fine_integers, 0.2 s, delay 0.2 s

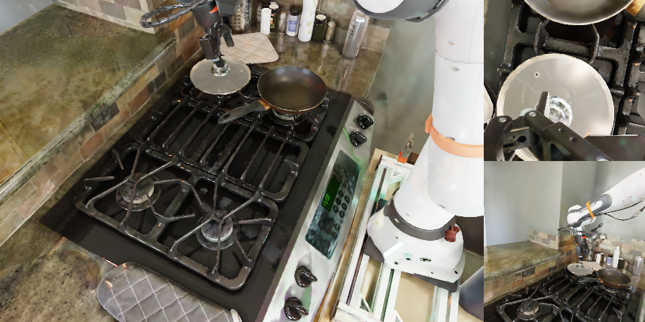R 575 -185 170, -28 -13 -95, -18 98 -8, 88. Camera 189 482 685, 28 -55 -79, -89 -45 0
57526,-18455,17021,2449,-28366,1579,8813

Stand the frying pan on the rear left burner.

51863,-14842,16372,7367,-26248,2731,8852
